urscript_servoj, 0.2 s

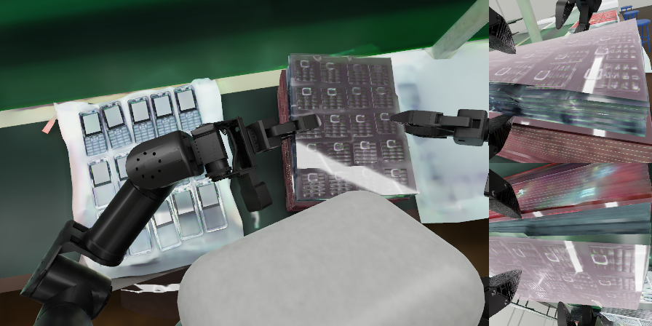R joints 38 -77 -24 -96 65 -55 -20, 354 -334 168, 39 74 -55, 6 57 82, 71. L joints -23 25 -42 -108 -62 -34 -43, 375 -137 169, 23 -81 -55, 6 57 -82, 79. Camera 152 33 882, 22 -3 -97, -15 -99 0
servoj([0.6643, -1.3413, -0.4141, -1.6719, 1.1313, -0.9552, -0.3485]) # right
rq_move(59) # right
servoj([-0.3966, 0.4308, -0.7339, -1.8810, -1.0875, -0.5940, -0.7562]) # left
rq_move(38) # left

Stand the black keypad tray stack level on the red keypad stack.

servoj([0.6636, -1.3386, -0.4205, -1.6816, 1.1174, -0.9570, -0.3281]) # right
rq_move(0) # right
servoj([-0.4005, 0.4290, -0.7340, -1.8763, -1.0872, -0.5937, -0.7561]) # left
rq_move(14) # left
